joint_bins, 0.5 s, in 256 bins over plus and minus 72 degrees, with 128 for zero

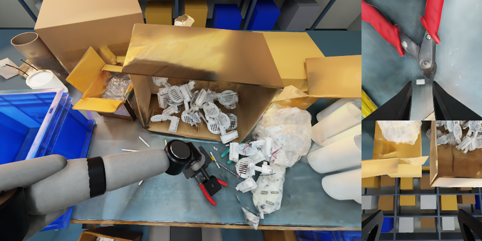R joints 52 71 127 -142 5 -67 -69, 279 -260 424, 78 -2 -62, 2 100 0, 89. L joints -50 22 -84 -87 -32 8 -63, 365 -9 16, -4 -2 -100, -54 84 1, 24. Camera 240 39 590, 50 0 -86, 0 -100 0

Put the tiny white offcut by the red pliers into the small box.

128 128 128 128 128 128 128 252 129 128 128 129 127 128 129 67
